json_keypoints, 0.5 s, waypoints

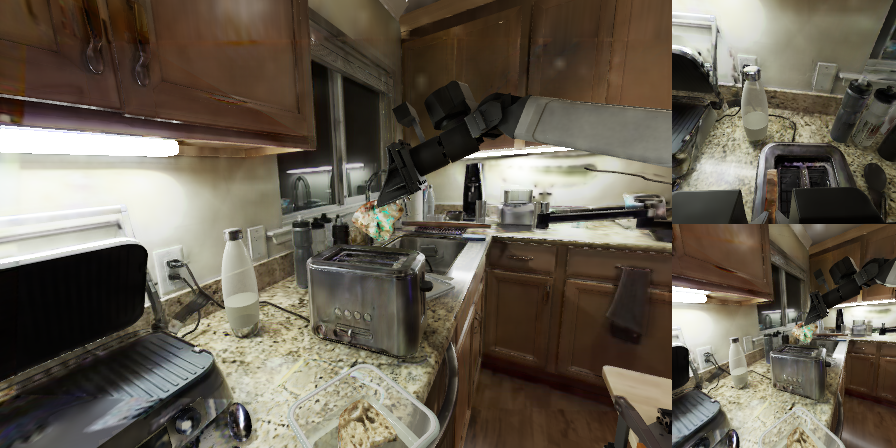R 515 -94 332, 92 12 -38, 15 -99 3, 5. Camera 282 419 393, 56 -81 -18, -83 -56 -6
{"arm": {"points": [405.0, -109.2, 378.2, 513.1, -81.9, 332.1, 516.7, -106.7, 332.8]}}

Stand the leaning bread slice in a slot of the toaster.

{"arm": {"points": [414.9, -132.1, 365.4, 520.4, -104.0, 314.1, 524.1, -128.1, 314.5]}}
